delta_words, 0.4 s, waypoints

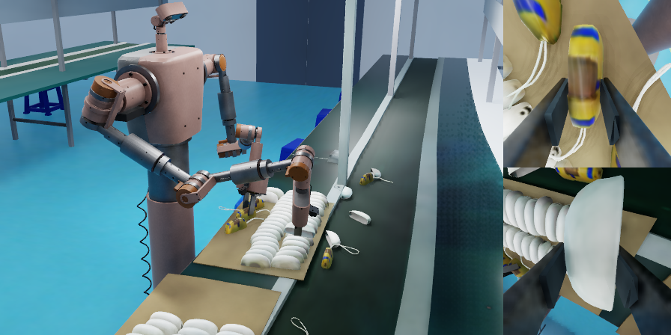R 142 740 1489, -1 94 35, -7 35 -93, 36. L -13 846 1848, -14 95 -28, -67 12 73, 26. Camera 883, 0 34 94, 100 0 0

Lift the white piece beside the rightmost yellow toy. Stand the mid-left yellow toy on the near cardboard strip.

R right 0 close 36 L down 2 tipaway 0 open 18
